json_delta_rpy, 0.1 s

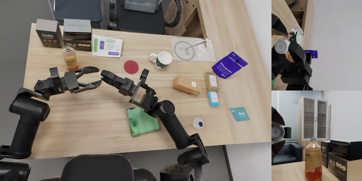R 475 -35 208, 50 86 0, 0 0 -100, 30. L 470 -15 208, 26 -97 0, -97 -26 0, 50. Camera 151 -3 946, 31 -22 -92, -8 -97 21

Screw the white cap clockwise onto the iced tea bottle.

{"right": {"grip": 0.00}, "left": {"position": {"x": 0.4, "y": 0.8, "z": -0.4}, "grip": 0.09}}
